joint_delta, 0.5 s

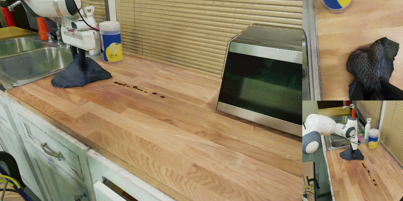R joints 6 22 26 -104 -11 124 88, 550 315 67, -2 0 -100, -9 -100 0, 30. Camera 33 -436 387, 71 49 -51, 57 -82 1

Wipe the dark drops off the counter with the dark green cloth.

R503489493481501517499470
